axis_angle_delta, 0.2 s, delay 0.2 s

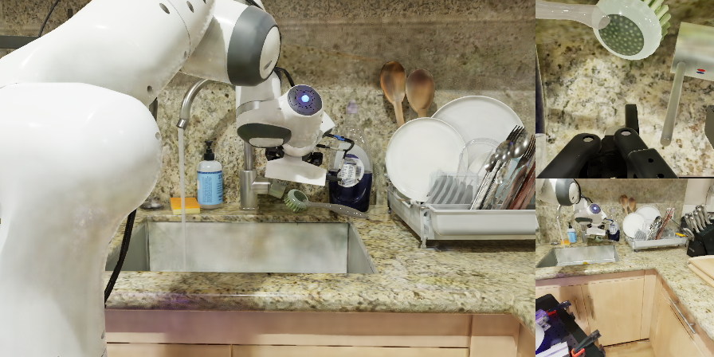R 714 567 115, 44 71 -54, -78 61 16, 51. Camera -83 -487 344, 56 81 -19, 82 -57 0

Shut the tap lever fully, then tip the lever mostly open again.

position: 0.6 1.3 -0.6; rotation: -0.21 0.78 0.60 0.9; gripper: 3.6
